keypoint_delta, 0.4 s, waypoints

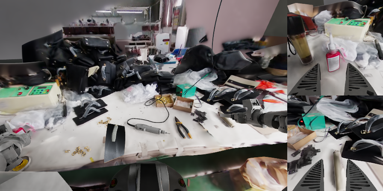R 557 514 596, 0 60 80, 100 -1 1, 71. L -665 500 410, -66 46 60, 68 2 73, 84. Base. Camera 581, 0 51 86, 100 1 0

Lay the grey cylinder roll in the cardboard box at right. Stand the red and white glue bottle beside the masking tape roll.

R518504485489498498498499503 L501504509491491502493493489 B500500500
